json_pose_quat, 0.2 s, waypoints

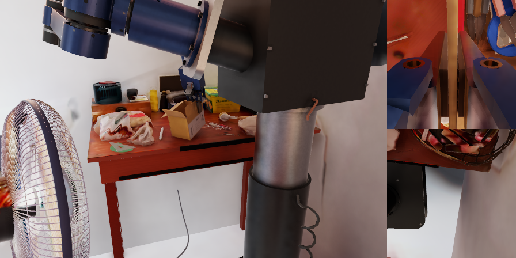R 333 -426 259, 2 1 -100, 0 -100 -1, 75. L 409 26 117, 19 -27 -94, 81 58 0, 3. Camera -552 466 405, 86 -38 -33, -40 -92 0
{"right": {"position": [0.333, -0.426, 0.259], "rotation": [0.004, -1.000, -0.002, -0.009], "gripper": 0.075}, "left": {"position": [0.409, 0.026, 0.117], "rotation": [0.149, 0.450, 0.877, -0.078], "gripper": 0.003}}

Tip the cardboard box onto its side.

{"right": {"rotation": [0.005, -1.000, -0.001, -0.009]}, "left": {"position": [0.417, 0.038, 0.128], "rotation": [0.246, 0.479, 0.831, -0.139], "gripper": 0.000}}
